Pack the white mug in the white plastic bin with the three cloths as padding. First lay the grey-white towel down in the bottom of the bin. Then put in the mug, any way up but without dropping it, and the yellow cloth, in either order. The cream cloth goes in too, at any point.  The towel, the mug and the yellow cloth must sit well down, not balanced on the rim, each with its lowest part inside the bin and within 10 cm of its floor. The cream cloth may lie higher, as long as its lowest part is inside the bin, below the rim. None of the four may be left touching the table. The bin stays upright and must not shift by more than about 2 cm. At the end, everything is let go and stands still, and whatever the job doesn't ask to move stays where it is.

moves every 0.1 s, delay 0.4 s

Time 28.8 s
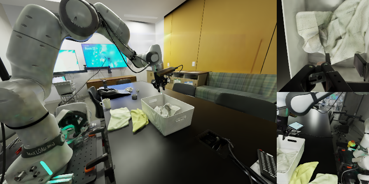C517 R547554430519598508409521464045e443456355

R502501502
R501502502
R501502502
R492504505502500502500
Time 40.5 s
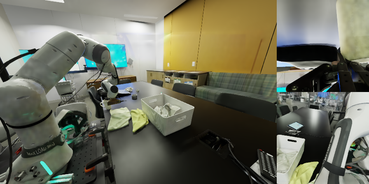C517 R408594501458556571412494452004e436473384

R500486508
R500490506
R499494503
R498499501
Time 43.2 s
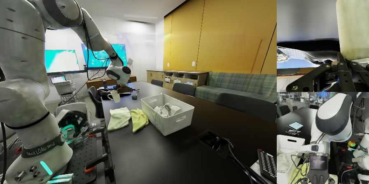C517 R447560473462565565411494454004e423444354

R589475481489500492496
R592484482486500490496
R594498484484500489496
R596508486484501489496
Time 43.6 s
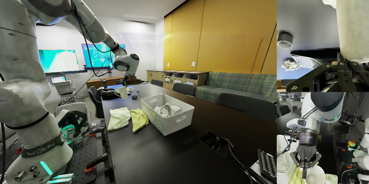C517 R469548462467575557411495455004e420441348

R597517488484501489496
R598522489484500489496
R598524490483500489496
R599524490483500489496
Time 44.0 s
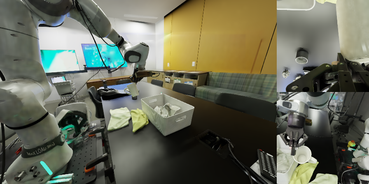C517 R494541452477587544410498457004e425443348

R596529491482500488496
R593535491482499487496
R578546495482499487496
R564555499482499487496
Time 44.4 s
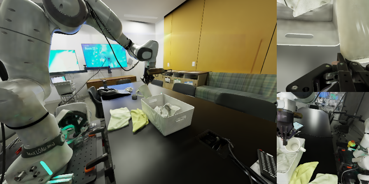C517 R520546443488596527409501459004e436450353

R546564503483499488496
R533569505483499488496
R526571506484499488496
R523571507485498487496
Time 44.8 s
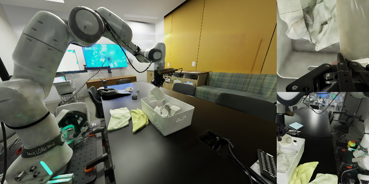C517 R543554435501600508409504460004e447462361

R522568507487498487496
R521566507488497487496
R520554508491497490496
R518544508494496492496
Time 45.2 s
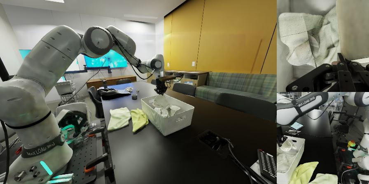C517 R549573432509599488408504461004e450473370

R517533510497496494496
R516527509499496495496
R514524509500496496496e510523502
R512524509501496497496e510522501
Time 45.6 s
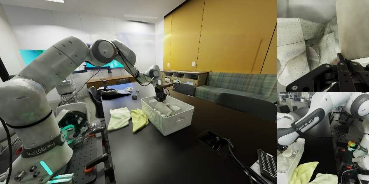C517 R551589431518595475408507461004e451483377

R511526510502496498496
R510528511502496499496
R510529510502496499496
R509529511503496499496
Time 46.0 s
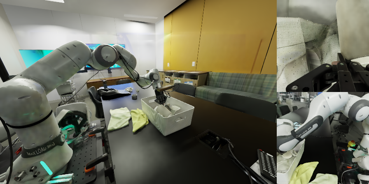C517 R552594431521594472409508460004e452488379

R509530511503496499496
R509529510503496499496
R509524510503497499496
R509520510503497499496
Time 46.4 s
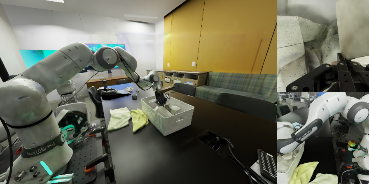C517 R552598431521593471409508460004e452490380

R509516510503496499496
R508515511503496499496
R508514510503496499496
R506513508502497499496
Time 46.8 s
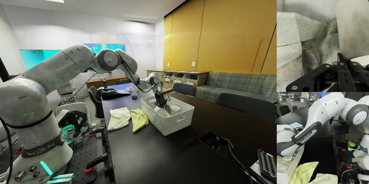C517 R553602431521593471409508460004e453492380

R505510505
R503508505
R501508504
R500507503
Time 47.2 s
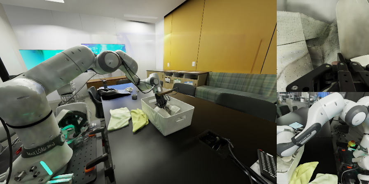C517 R554604432522593472409509459004e454494380

R499506503
R498506502
R498505501
R497505501
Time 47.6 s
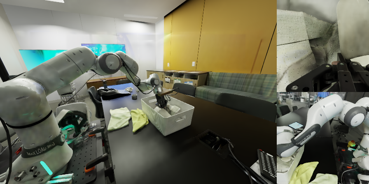C517 R555604433523593473410510458004e454496380

R497505501
R497504501
R497504501
R497504500
R497504500
R497504500
R497504500
R497504500
R497504500501500501530
R497504500501500501530
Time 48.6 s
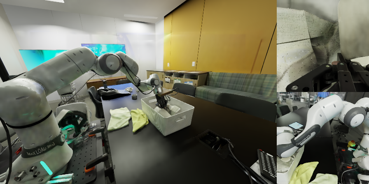C517 R555605433524593473410511457004e455496380

R497504500500500501528
R497499496499501501518
R499494497499501501509
R500491498
R499491498
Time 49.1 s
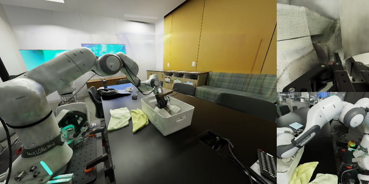C517 R555607434524594475410511457020e455497380

R498493497
R497494496
R496496496
R496497496
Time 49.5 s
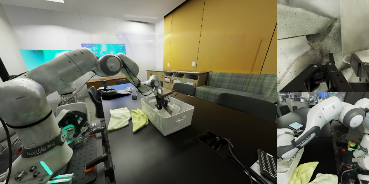C517 R555608434524594475410511457034e455498380

R497498497
R498500498
R498501499
R498501499
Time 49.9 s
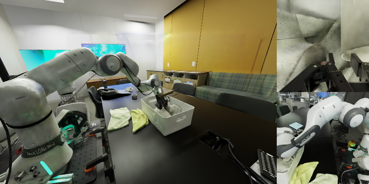C517 R555606434523594475410511458034e455497380

hold
hold
R494493506
R490486513
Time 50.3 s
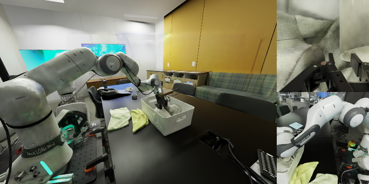C517 R555606433522594474410510458034e455497380

R485476518500500499493
R481469520501501499493
R474457515504504500494
R467449509506507500500
R459436503509510501500
R451427499511511501500
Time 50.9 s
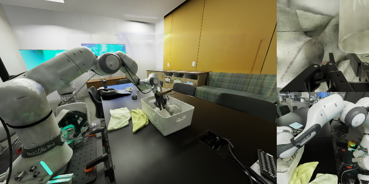C517 R553603437523594474411510456030e453494381

R439427496513512501500
R429431494514512501500
R416451488514512500500
R408469483514511500500
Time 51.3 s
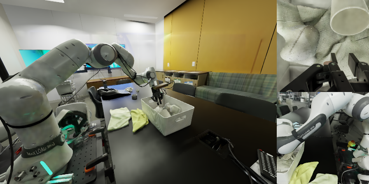C517 R545588442522595479409512461026e448482380

R403492478514511500500
R402507475514510500500
R407523474513509499500
R412534475512508499500
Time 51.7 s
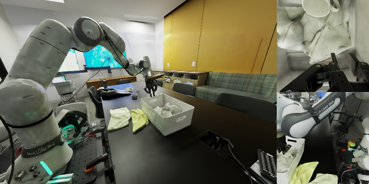C517 R527568442518598487405514474026e436461371

R424547480509506498500
R435556484506504498500
R452556491504502497500
R465554497504501497500
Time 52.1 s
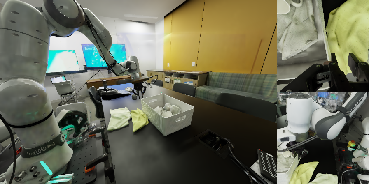C517 R500571435516599496402515484026e424447360

R480542503503500497500
R490533506503500497500
R499520510503500497500
R503510512503500497500
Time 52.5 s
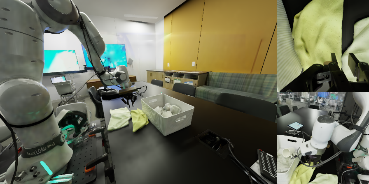C517 R479588428515599499402515489026e419445359

R506503513503500497500
R506500513503500497500
R506500514503499497500
R506500514503499497500
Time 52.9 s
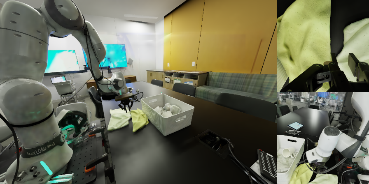C517 R473598426515599499402515489026e421447363

R505501512503500498500
R505502509
R504502505
R503502503
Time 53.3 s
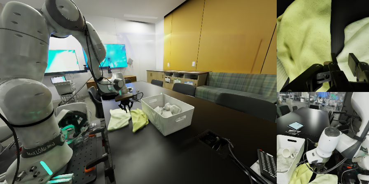C517 R473598427516599500402516489026e421448364

R502501501
hold
hold
hold
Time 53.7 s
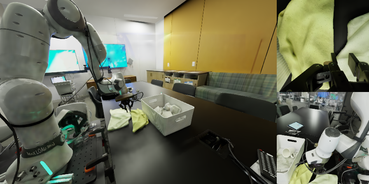C517 R474598429518598502402518489026e421448364

hold
R500508499
R501518499
R503534498
R505548498
R506552500
R506552502
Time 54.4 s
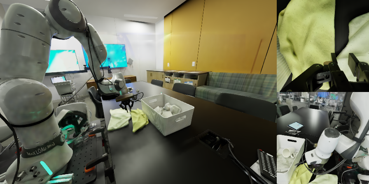C517 R474599429518598502402518490026e422449366

R505542504
R505531505
R505522505
R505516504
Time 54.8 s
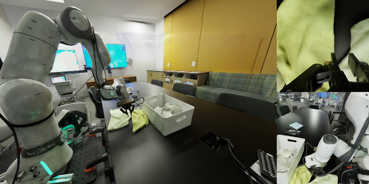C517 R475610428517598502402517490026e426455372

R504509503
R502505502
R501503502500500500473
R500502502499500500473
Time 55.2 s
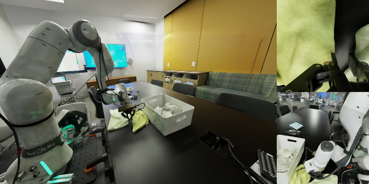C517 R476620428517599502402517490026e429462378

R500503501499500500476
R499505500499500500487
R498505499499500500491
R498505499499500500491
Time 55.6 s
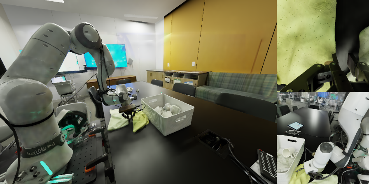C517 R477622429517598502402518490019e430464380

R498504499499500500491
R498504499
R498504499
R498504499
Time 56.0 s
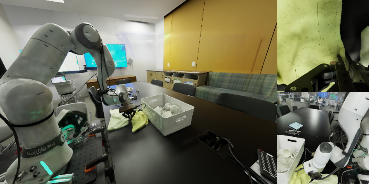C517 R478622429518598503402518489009e430464380

R498504499
R498504499
R498504499
R498504499
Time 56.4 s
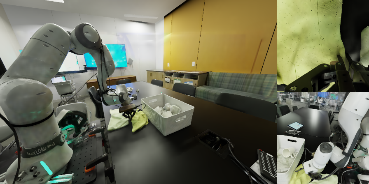C517 R478622429518598502402518489009e430464380

R498503499
R498503499
R498503499
R498503499
R498503499
R498503499
R498503499
R498502499
R499501499
R500496499499500502491
R501490499
R504478499499500504491
R507467499499500506491
R512449500499499507491
R518432499499499508491
R523417499499499508491
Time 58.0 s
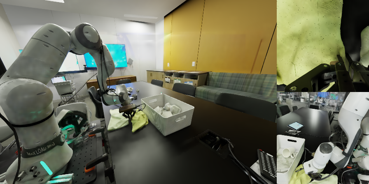C517 R478622429518598502402518490009e430464379

R524407498499498508491
R524402497499497508491
R523400496500496508491
R521400496500494507491
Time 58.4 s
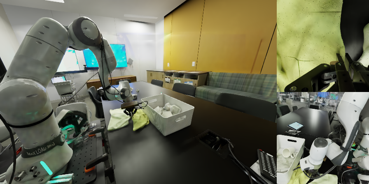C517 R481613430512599501401512490009e433459372

R519400496500492506491
R516401495500489505491
R514401495500487504491
R515405494501485503491
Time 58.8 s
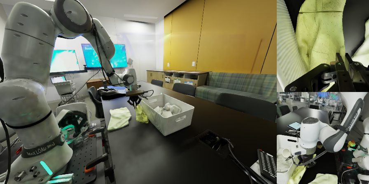C517 R490589431505600500401505490009e430450360

R518408493501484503491
R525419490502484502491
R531428489502485501491
R540444487502487501491
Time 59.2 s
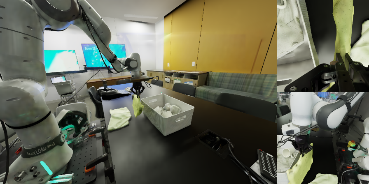C517 R498563431503600499402502482009e424444352

R545456486502489501491
R549470487502491500491
R551482489502493500491
R545490491502495500491
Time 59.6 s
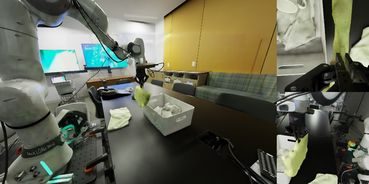C517 R508541429504600499405504469009e422442348

R539494493502496501491
R528493495501496501491
R520491497501496501491
R511488498501496501491
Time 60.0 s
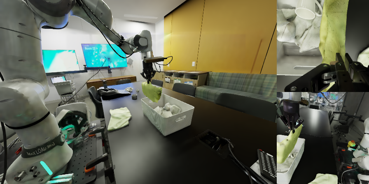C517 R523534424507600501407507464009e427444349

R505486498501496501491
R501486497501496501491
R499486496501496501491
R498486496501497501491
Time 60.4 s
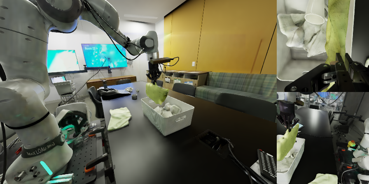C517 R532536423507600502407508464009e432447351

R498486496501497502491
R498487496501497502491
R497490498
R495494500
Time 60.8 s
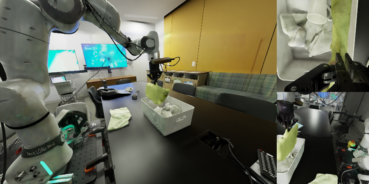C517 R533536423508600502407508464009e433448351

R494497501
R495499501
R497501501
R498502499
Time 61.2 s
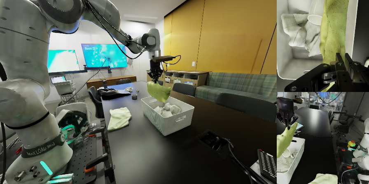C517 R534533422507600502408507461009e433448351

R499502498
R499502498
R499502499
hold
